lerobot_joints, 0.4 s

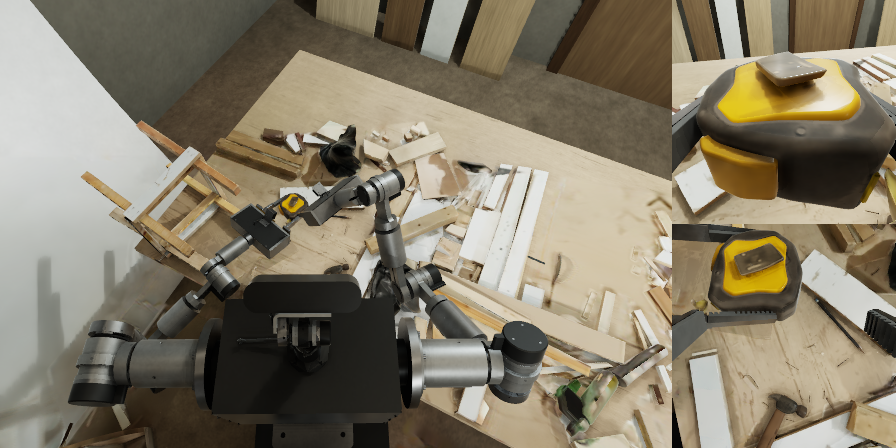R joints 150 -113 -101 -79 10 107 -12, 474 13 332, 43 41 -81, 68 -73 -1, 92. L joints -89 -82 136 -116 7 31 -11, 505 77 273, 73 -65 -20, -67 -75 0, 76. Camera -144 -38 1314, 49 -1 -87, -1 -100 1
{"right_j1.pos": 150.3, "right_j2.pos": -112.9, "right_j3.pos": -100.8, "right_j4.pos": -79.3, "right_j5.pos": 10.2, "right_j6.pos": 107.3, "right_j7.pos": -12.2, "right_grip.pos": 100, "left_j1.pos": -88.8, "left_j2.pos": -81.9, "left_j3.pos": 136.1, "left_j4.pos": -115.7, "left_j5.pos": 6.5, "left_j6.pos": 31.4, "left_j7.pos": -11.3, "left_grip.pos": 83}

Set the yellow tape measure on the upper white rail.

{"right_j1.pos": 137.1, "right_j2.pos": -105.5, "right_j3.pos": -96.8, "right_j4.pos": -84.1, "right_j5.pos": 10.3, "right_j6.pos": 93.9, "right_j7.pos": -11.4, "right_grip.pos": 100, "left_j1.pos": -85.9, "left_j2.pos": -81.4, "left_j3.pos": 129.1, "left_j4.pos": -128.9, "left_j5.pos": 11.2, "left_j6.pos": 41.9, "left_j7.pos": -15.0, "left_grip.pos": 39}
